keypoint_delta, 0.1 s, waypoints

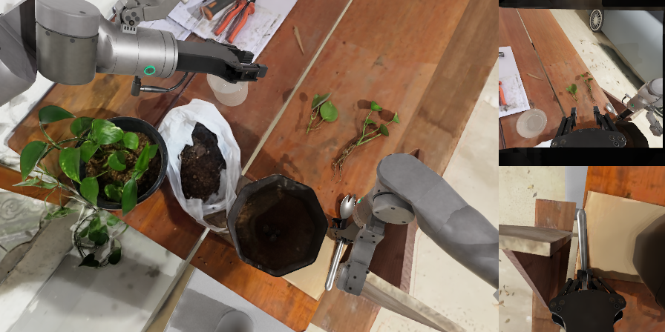R 202 734 54, -7 98 -20, -94 0 34, 10. L 4 438 298, 78 56 27, 51 -33 -79, 34. Camera 751, 0 96 29, 100 0 0

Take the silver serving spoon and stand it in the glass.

R502481501493500503511500497 L500500500498500504503497497
